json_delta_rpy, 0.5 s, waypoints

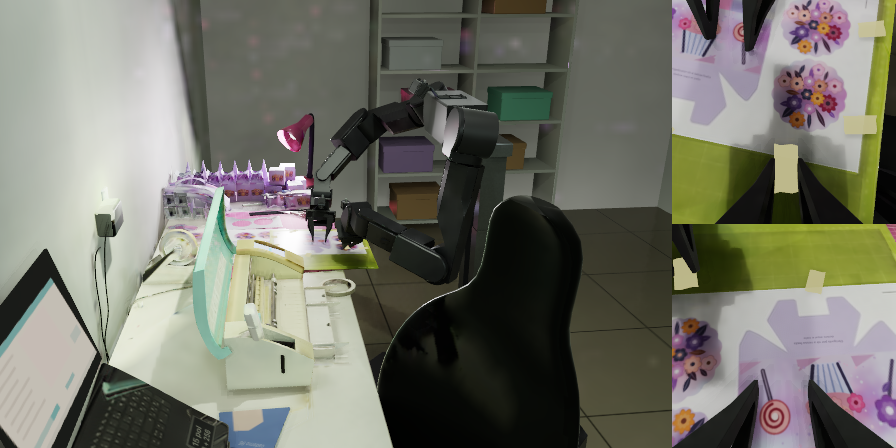R 368 -217 20, 10 72 -68, 100 -8 6, 38. L 288 -105 38, 14 -53 -83, -98 -21 -3, 17. Camera 502 1789 805, -9 -94 -34, -100 9 0

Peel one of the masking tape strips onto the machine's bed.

{"right": {"position": {"x": -5.6, "y": -6.8, "z": -11.0}, "rotation": {"roll": -1.4, "pitch": 1.0, "yaw": -0.5}}, "left": {"position": {"x": 17.3, "y": 39.4, "z": 41.8}, "rotation": {"roll": -1.5, "pitch": -0.3, "yaw": 10.7}, "grip": 0.12}}
